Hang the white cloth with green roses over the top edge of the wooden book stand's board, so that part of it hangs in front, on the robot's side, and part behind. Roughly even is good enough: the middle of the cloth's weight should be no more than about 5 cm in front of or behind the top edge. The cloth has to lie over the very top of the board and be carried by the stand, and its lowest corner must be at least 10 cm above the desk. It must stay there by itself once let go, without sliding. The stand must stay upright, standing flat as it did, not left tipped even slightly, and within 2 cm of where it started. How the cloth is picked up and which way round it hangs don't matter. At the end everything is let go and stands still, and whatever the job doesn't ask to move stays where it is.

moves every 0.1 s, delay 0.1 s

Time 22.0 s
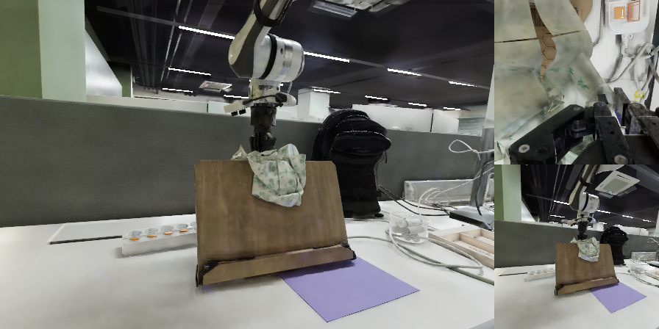C506 R508521426500600500462500593015e552416321

R500499499500500499521
R501499500500500499513
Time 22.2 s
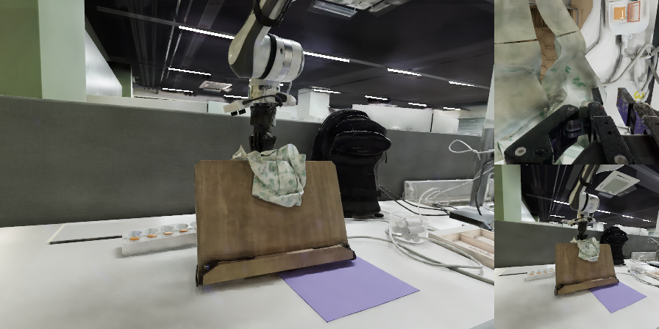C506 R508521426500600500462500593032e551416321

hold
R502499500
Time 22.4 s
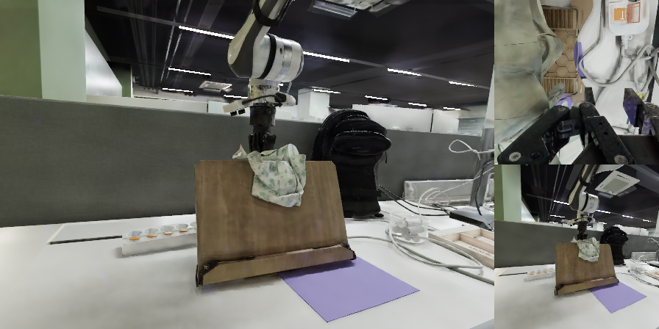C506 R508521426500600500462500593037e551416321

hold
hold
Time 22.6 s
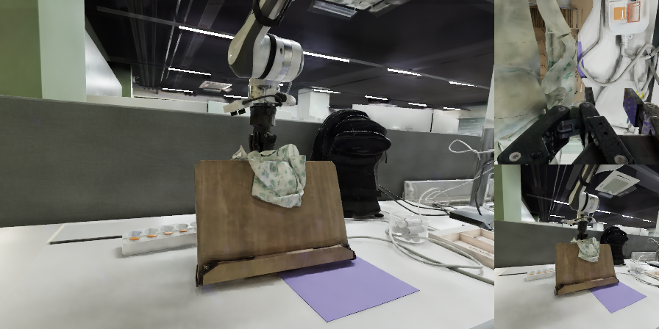C506 R508521426500600500462500593037e551415321

hold
hold
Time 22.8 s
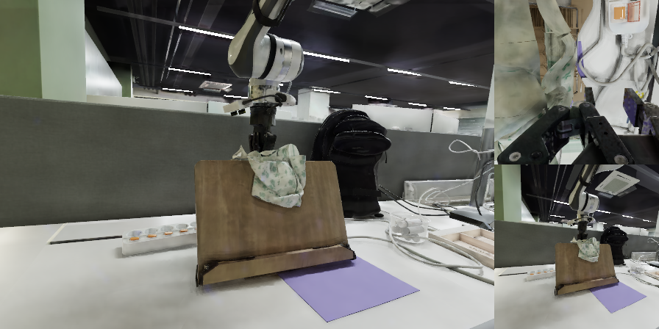C506 R508521426500600500462500593037e551415321

hold
hold
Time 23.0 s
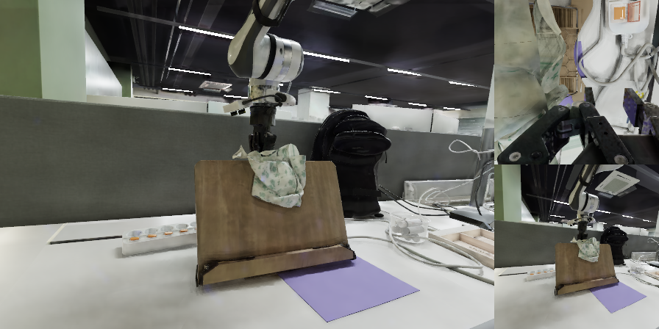C506 R508521426500600500462500593037e551415321

R499486505500500500510
R497474510500500500510
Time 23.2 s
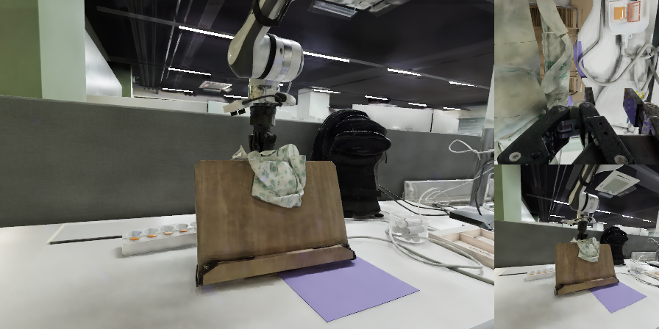C506 R508521426500600500462500593039e551415321

R497456509499500500522
R498444506499500499515
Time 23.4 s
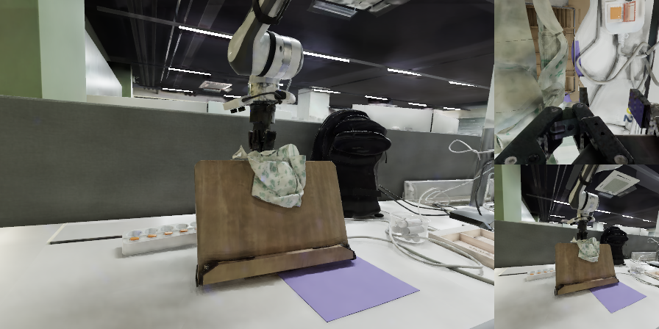C506 R507516428500600501462499593049e551415321

R500434501499500499526
R502429498499500499517
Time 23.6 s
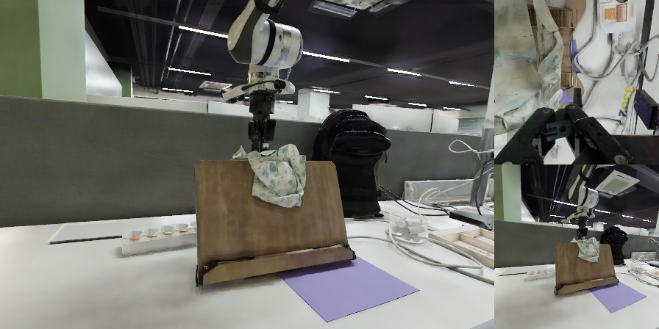C506 R507507428500600501462499593065e552414320

R503426495499501499524
R503426494499501499515
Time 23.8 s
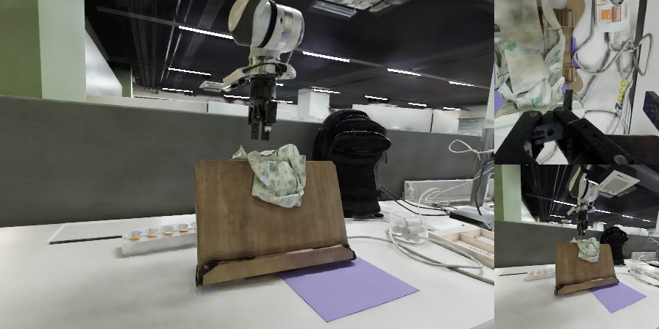C506 R507496428499600500462499592075e553412318

R502449496499501499514
R501473498499501499506
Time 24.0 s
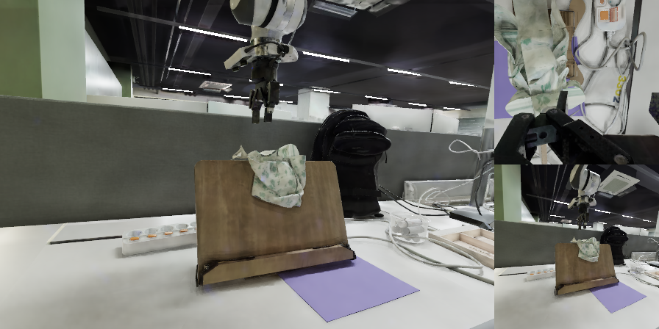C506 R507485427499600501462499592089e554410316

R501493500
R501503501
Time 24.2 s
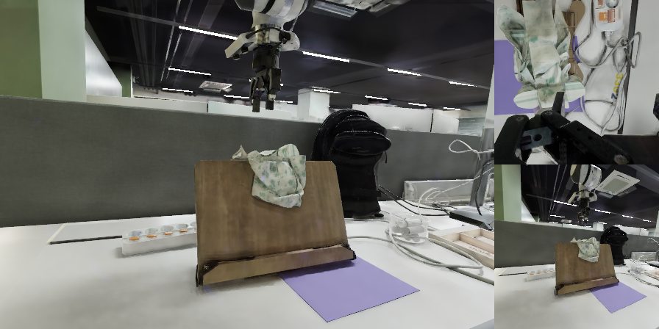C506 R507482427499600501462499592089e555410316

R501505501
R500504501
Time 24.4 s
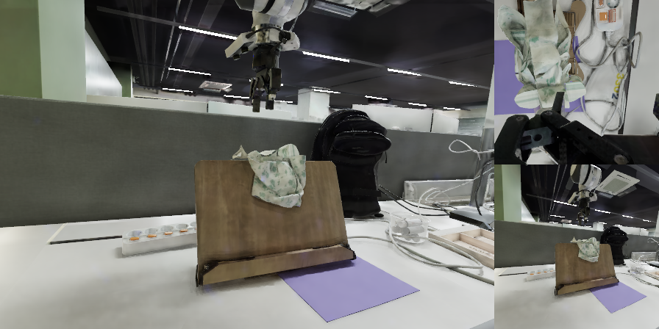C506 R508483427499600500462500592089e555410316

R500502502
R499500502
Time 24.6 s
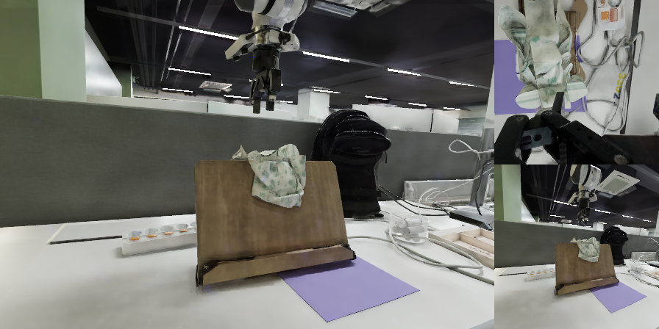C506 R508484426500600500462500593089e554410316

R499499502
R499499501
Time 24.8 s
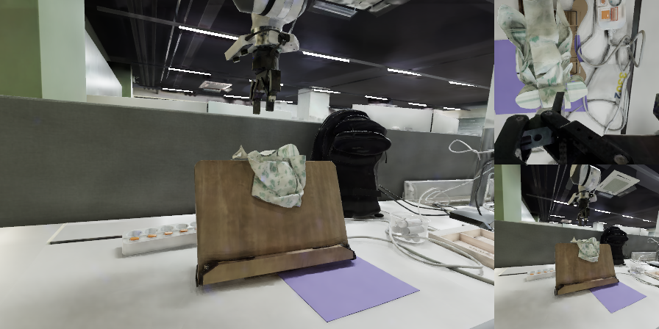C506 R508484427500600499463501593089e554411316

hold
hold
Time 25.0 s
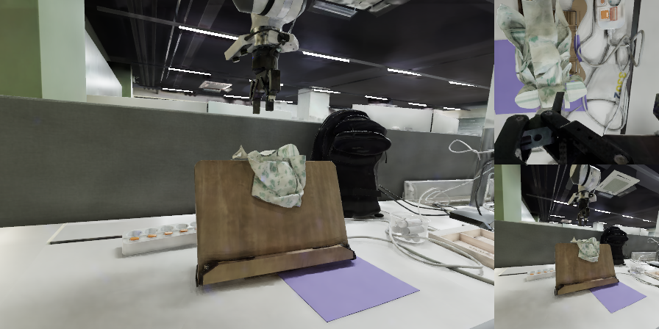C506 R507483427500600500463501593089e554411317

hold
hold
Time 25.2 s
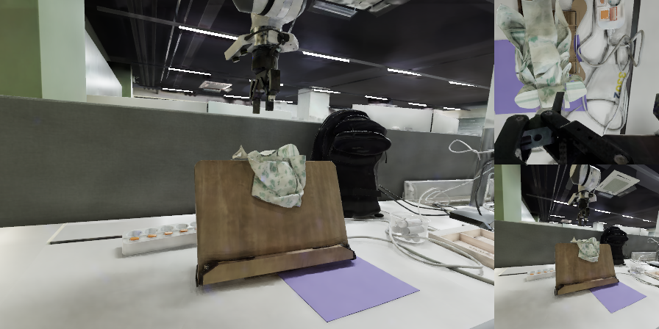C506 R507483427500600500463501593089e554411317

hold
hold
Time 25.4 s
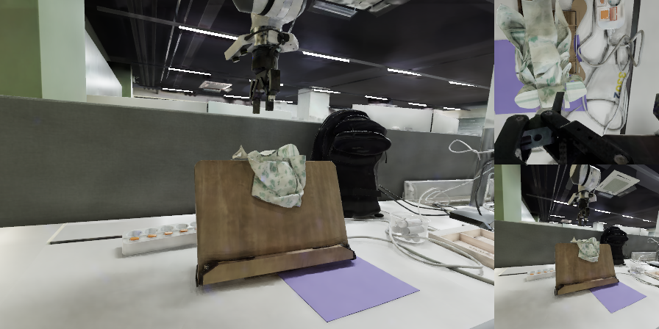C506 R507483427500600500463501593089e554411317

hold
hold
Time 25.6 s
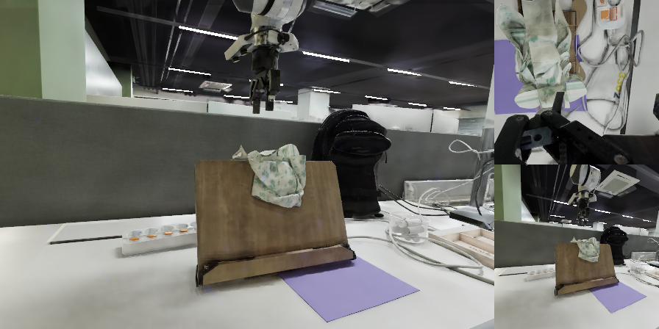C506 R507483427500600500463501593089e554411317

hold
hold
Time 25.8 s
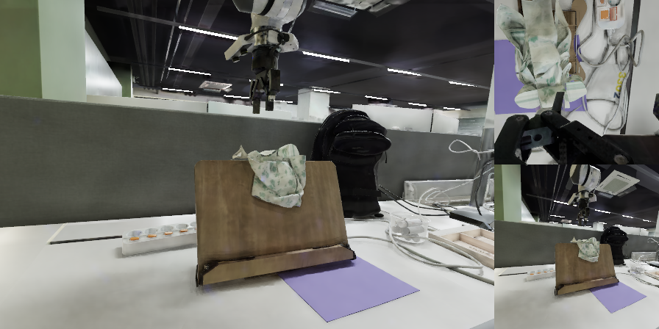C506 R507483427500600500463501593089e554411317

hold
hold
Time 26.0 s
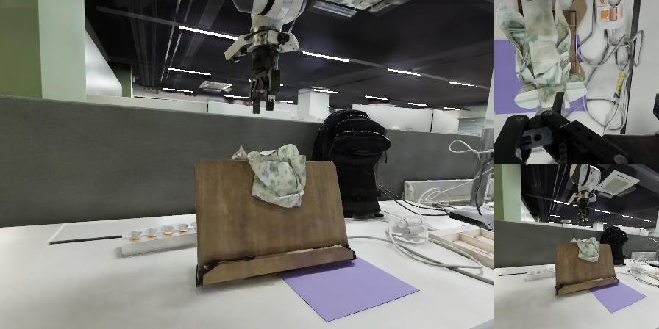C506 R507483427500600500463501593089e554411317

hold
hold
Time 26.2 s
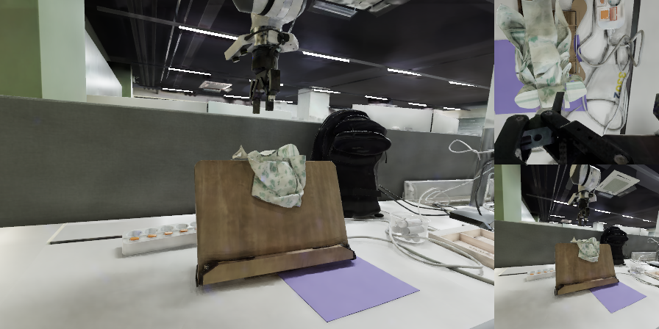C506 R507483427500600500463501593089e554411317

done
